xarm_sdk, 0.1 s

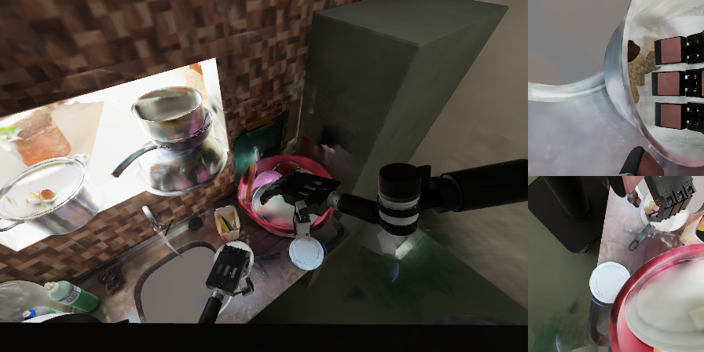R 476 -89 394, -29 78 -55, 82 -9 -56, 117, tips -37 85 167, 69 210 227, 67 239 202, 66 258 170. L 435 90 48, 24 -88 -41, -84 -40 37, 46, tips -20 -99 156, -29 -145 160, -36 -166 136, -35 -183 108. Base. Camera 113 -1 1030, 66 1 -75, 1 -100 -1
right.set_servo_cartesian([476.1, -88.7, 393.7, -134.2, -38.0, 51.2])
right.set_gripper_position(850)
right.move_thumb(-36.7, 84.5, 167.4)
right.move_index(68.9, 210.4, 226.9)
right.move_middle(66.8, 238.7, 202.5)
right.move_ring(65.9, 257.7, 170.0)
left.set_servo_cartesian([434.5, 90.1, 48.1, 137.7, -56.3, -27.3])
left.set_gripper_position(320)
left.move_thumb(-20.4, -99.4, 155.8)
left.move_index(-29.0, -144.5, 159.9)
left.move_middle(-36.1, -165.9, 136.1)
left.move_ring(-34.8, -183.2, 108.1)
base.move(0.0, 0.0, 0.0)

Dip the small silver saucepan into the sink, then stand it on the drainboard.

right.set_servo_cartesian([476.4, -89.1, 393.8, -134.2, -38.0, 51.2])
right.move_thumb(-37.3, 84.6, 166.9)
right.move_index(68.7, 210.4, 226.9)
right.move_middle(65.9, 238.5, 202.4)
left.set_servo_cartesian([436.8, 88.1, 39.0, 137.8, -56.3, -27.5])
left.set_gripper_position(286)
left.move_thumb(-20.3, -99.4, 155.8)
left.move_index(-30.6, -139.8, 156.1)
left.move_middle(-37.6, -160.9, 132.4)
left.move_ring(-36.6, -177.6, 104.2)
base.move(-0.2, 0.2, 0.0)
